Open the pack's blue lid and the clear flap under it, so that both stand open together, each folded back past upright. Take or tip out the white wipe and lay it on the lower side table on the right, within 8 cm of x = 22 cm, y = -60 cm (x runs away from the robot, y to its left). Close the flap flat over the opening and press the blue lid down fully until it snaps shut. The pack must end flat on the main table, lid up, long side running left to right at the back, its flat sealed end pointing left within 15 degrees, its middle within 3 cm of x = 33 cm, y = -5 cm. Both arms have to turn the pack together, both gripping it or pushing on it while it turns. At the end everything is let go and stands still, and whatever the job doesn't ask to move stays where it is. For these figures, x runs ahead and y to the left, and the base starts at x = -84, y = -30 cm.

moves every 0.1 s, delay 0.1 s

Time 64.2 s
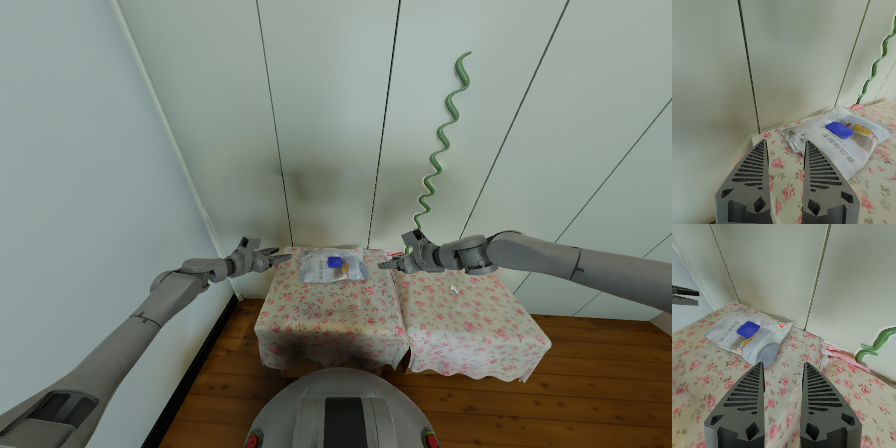C533 R553635389465570562586499551069e628558267 L446640407548544576585500447068e396585258 E500533

hold
hold
hold
hold
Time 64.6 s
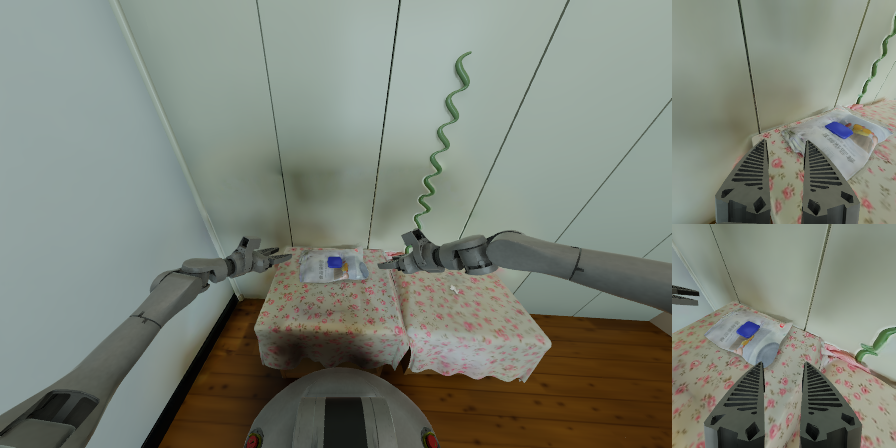C533 R553635389465570562586499551069e628558267 L446640407548544576585500447068e396585258 E500533

done
